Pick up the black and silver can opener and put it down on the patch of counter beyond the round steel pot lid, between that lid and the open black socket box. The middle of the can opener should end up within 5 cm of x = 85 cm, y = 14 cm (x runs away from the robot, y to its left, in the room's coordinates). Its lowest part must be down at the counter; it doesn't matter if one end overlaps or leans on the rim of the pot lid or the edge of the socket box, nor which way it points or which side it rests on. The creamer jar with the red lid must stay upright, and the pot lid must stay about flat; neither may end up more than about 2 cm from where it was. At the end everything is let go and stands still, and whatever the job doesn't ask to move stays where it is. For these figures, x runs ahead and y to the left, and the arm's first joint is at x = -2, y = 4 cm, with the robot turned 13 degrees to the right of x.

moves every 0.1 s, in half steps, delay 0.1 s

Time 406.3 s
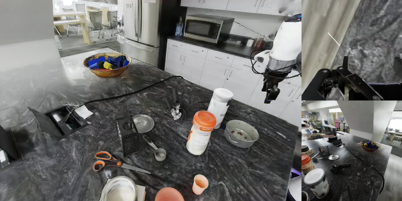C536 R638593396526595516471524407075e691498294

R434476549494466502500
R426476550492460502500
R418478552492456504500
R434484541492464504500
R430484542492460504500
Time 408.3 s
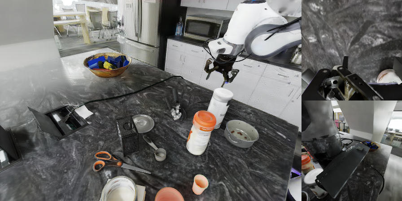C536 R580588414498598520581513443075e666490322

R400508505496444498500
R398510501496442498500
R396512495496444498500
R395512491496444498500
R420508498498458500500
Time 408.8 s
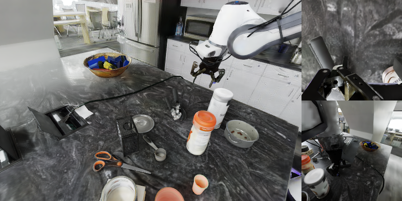C536 R563590411494599516596510474075e655491326

R420508494498462500500
R419508488498462500500
R421506484498464500500
R425506480498468500500
R433506479498474500500
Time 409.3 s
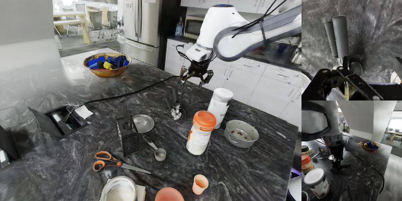C536 R550593407492599514600509496075e646493328

R441506481498478500500
R449504484498482502500
R457502488498484502500
R463500490498488502500
R468498492498490502500
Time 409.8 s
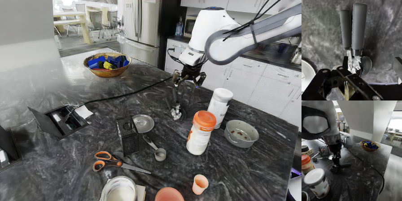C536 R543595404492599513600507506075e641494328

R468498492498490502500
R468498492496490502500
R468498492496490502500
R474498493496492502500
R480496497498494502500
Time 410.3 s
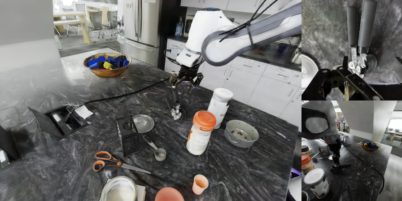C536 R540596402491599512599507510075e639494328

R484494499
R486494499
R488494499
R488494499
R488496499
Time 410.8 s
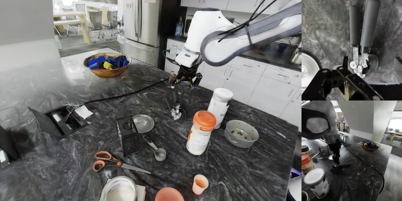C536 R539595402491599512599508512075e639495328

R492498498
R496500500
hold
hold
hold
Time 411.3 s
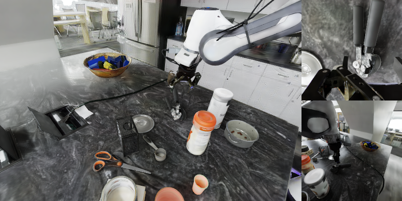C536 R538595402490599511599509512075e638495328

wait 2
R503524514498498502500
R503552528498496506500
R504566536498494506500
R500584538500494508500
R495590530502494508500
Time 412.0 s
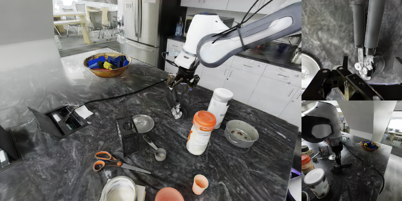C536 R538602405488599509598511515075e635496330

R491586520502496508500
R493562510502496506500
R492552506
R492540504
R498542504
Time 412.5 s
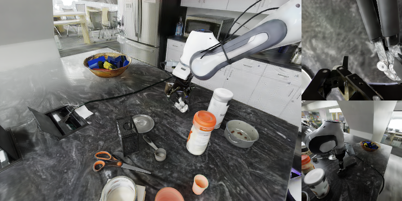C536 R535613408485598509598514517075e628500332

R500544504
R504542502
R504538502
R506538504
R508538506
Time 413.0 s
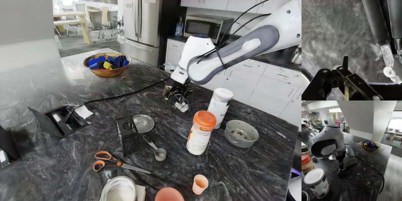C536 R534617408484598509597514517075e626501333

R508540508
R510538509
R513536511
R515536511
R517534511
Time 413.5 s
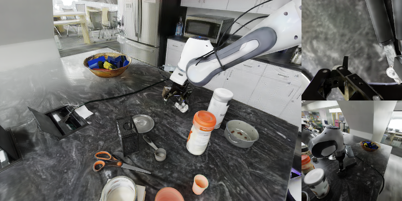C536 R533618407483598509597515517075e626501333

R517534511
R517534511
R517534511
R517534511
R517534511
R517534511
R517534511
R517534511
R517534511
R517534511
R508490506
R500446500
R502404504502490496500
R508368506504478494500
R531368518504464492500
R552384531506454492500
R562426541506458492500
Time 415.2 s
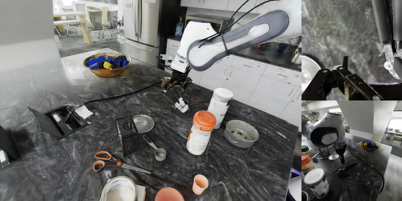C536 R532600409483598506594514532075e630499333

R560460539506468492500
R552484531506476492500
R541494522504482492500
R533494516504486492500
R531492514504488494500
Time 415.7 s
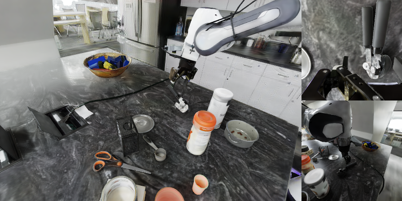C536 R539596415484599505588512545075e635497334

R529490515504488494500
R531490516504486494500
R533486516506486494500
R531486514506488494500
R524488509506490494500
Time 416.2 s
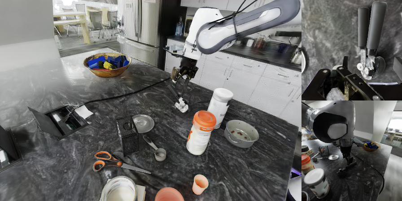C536 R541595418484599504586512549075e638497338

R520490501506492494500
R516492497506494494500
R514492497506494494500
R516494499506494494500
R516494501504496496500
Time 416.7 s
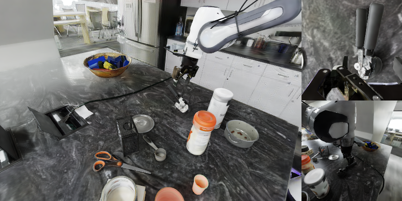C536 R542595418485599505585510552075e639497339

R512496499
R510498500
R506502498
R504504496
R502504496
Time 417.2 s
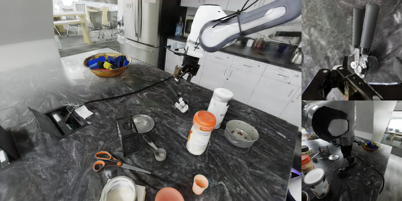C536 R544594419486599505585509552075e640497339

hold
hold
hold
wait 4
R490530508500504502500
R485558517500506504500
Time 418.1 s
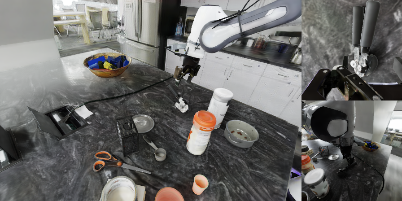C536 R544594418487599505585509552075e640497339

R481574521498508504500
R477594523496510504500
R475598523496510504500
R473594521496512504500
R477570517498512502500e484528551
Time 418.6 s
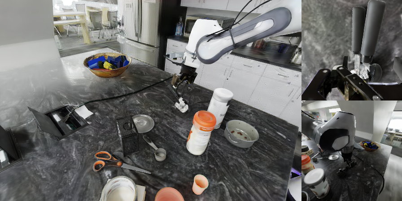C536 R542608420484599505585511551075e637500344

R479558513498510502500e490526549
R481548513500510502500
R481542513498510502500
R482540509498510502500
R482538507498510502500
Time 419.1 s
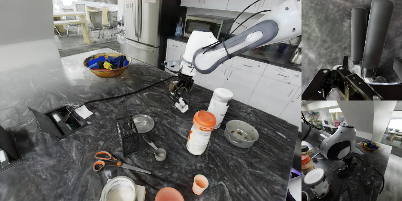C536 R541617421484599504585511551075e636503350

R482534509500510502500e498522536
R482532509500510500500e500522538
R484530509498510502500
R484530509498510502500
R484526509498510502500
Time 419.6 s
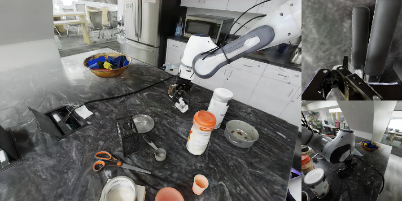C536 R540621421484599505585511552075e636505353

R484522507498510502500
R484516507498510502500e497516524
R484512509498510502500e499514522
R486510509498512502500
R486510509498512502500
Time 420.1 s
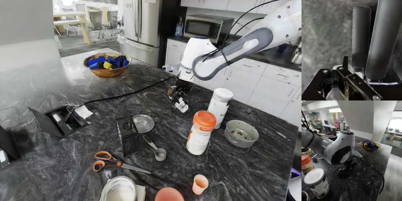C536 R540622421484599505585511551075e636506355

R486510509498510502500
R486510507498508502500
R488506507
R492504506
R496500504
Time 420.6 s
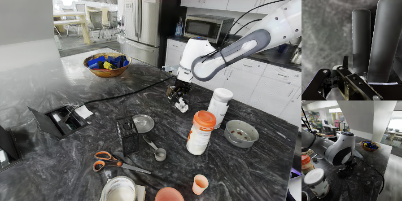C536 R538624422483599505587512547075e636507356

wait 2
R502498498
R504498498
R504498498
R504498498
R504498498
R504498498
R504498498
R504498498500500498460
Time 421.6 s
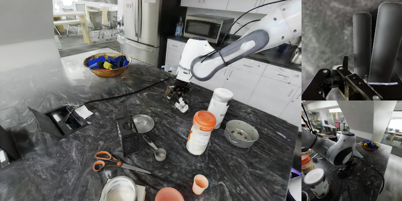C536 R538624423483598505587513547075e636507357

R504498498500500498460
R504498498500500498460
R504498498500500498460
R504498498500500498460
R506500500500500498460
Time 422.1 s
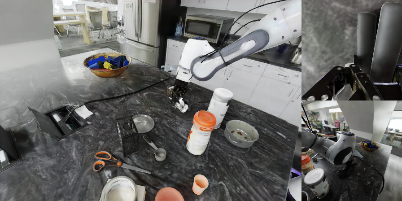C536 R537623422483598505587513548032e636507357

R508502502500500498469
R508502502500500498469
R508502502500500498469
R508502502
R506502502
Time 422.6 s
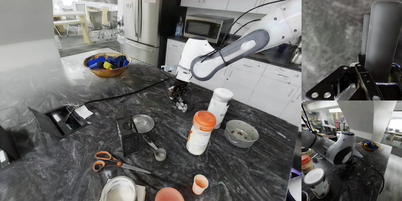C536 R537623422483598505587513548031e636507357

R506502502
R504502500
hold
R496468500
R492434502
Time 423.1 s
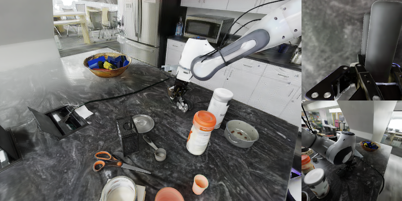C536 R538623422484599504587512547031e636507356

R470408501
R446386503
R416388494500502508490
R391402487496504510490e481518515
R407434485495502510490e483520523
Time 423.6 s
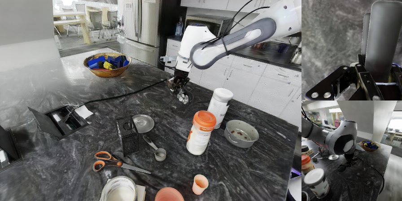C536 R534607423486599507588509547031e636505354

R429464491494502508490
R452488502496500506490
R464500508496500506490
R466500508496500506490
R466496504496500508490
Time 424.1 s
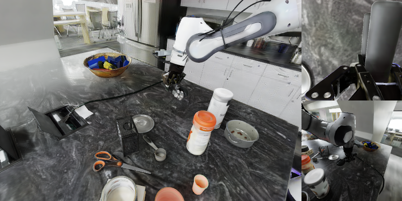C536 R529604422486599505588510546031e635506354

R470492503498500506490
R480492501
R490494500
R498498498
hold
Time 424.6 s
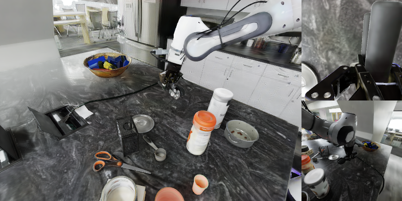C536 R525603423483598504588513546031e634508356

R504500498
R504500498
R504500498
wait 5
R474492493500504502490
R445482489498506504490
R419474486496508506490
R423478490496506506490
R415484490496506508490
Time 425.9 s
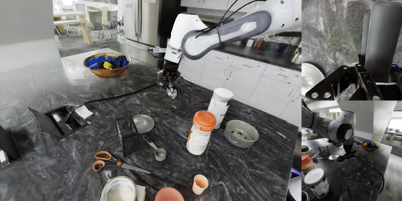C536 R518599420481598505589515543031e632509357

R409492490496508508490
R399496489495510510490
R416500492494508508490
R411502490494510508490
R409504488496512508490
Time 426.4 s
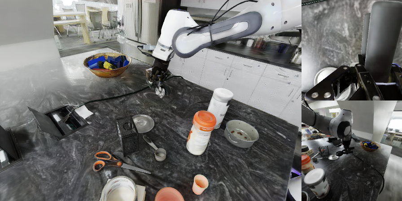C536 R505597416476597503590521538031e625514358

R399504485496512510490
R417506488498510508490
R413510484498510508490
R411512482498512510490
R401512479499514512490
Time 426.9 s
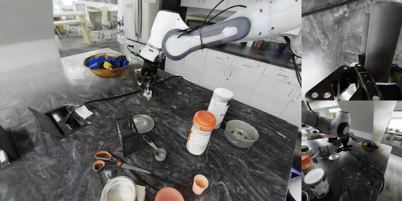C536 R491597411472596503591526531031e618520359

R415510484498510510490
R411514482501510512490
R407516479501512512490
R399518473501514514490
R413516478501510512490
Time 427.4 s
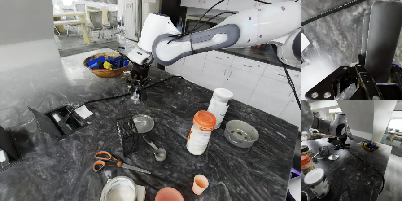C536 R478599404468595503592531524031e611526358

R413520474503510514490
R410522470503510514490
R404524465503512514490
R419522472503508512490
R420526466503508512490
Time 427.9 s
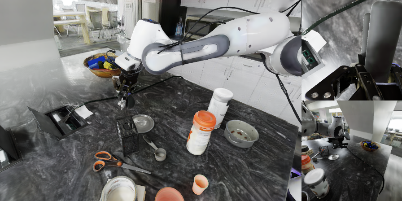C536 R466602396463593503592535518031e604533355

R420528460505508512490
R416532454505510514490
R428526462505508512490
R432532455504506510490
R436538453504504508490
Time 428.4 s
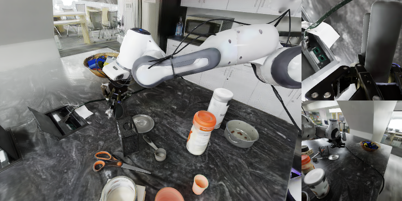C536 R456607387460592505591539513031e597540351

R435542449504502508490
R442536457504502508490
R450536460506502508490
R460534468506502508490
R467532474506500508490
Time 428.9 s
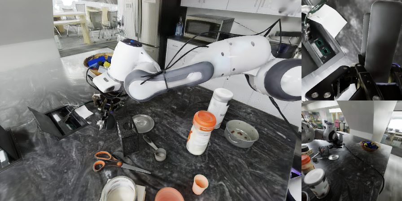C536 R450614378460591505591540512031e593545347

R471528477506500508490
R475524481504500506490
R477522483504500506490
R479518485504500506490
R479516485506500506490
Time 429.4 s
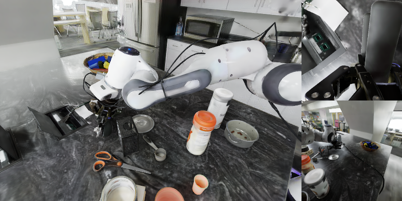C536 R448618374459591505591540512031e591547345

R479518485506500506490
R479518483506500506490
R481516487506498506490
R484512491506498504490
R486508497506500504490
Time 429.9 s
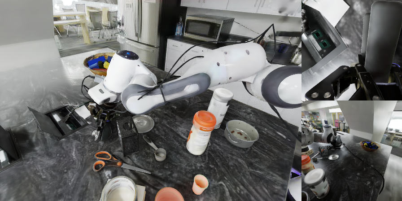C536 R447620371459591505591540512031e591548344

R486506499504500504490
R486504499504500506490
R486504499504500506490
R486504497504500504490
R492506496
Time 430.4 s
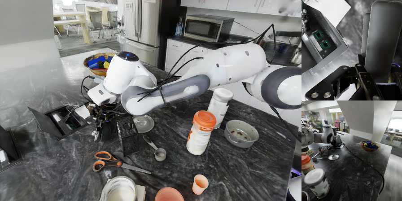C536 R446620372458590507590541512031e590549344

R494502498
R496500502
R496498504
R498498504
hold
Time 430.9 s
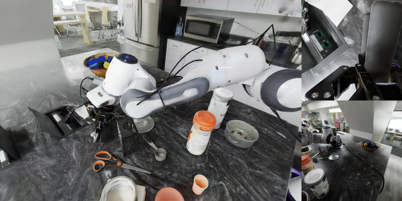C536 R445621371457590508590542513031e590549343

hold
hold
hold
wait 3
R502500498500498500535
R502500498500498500535
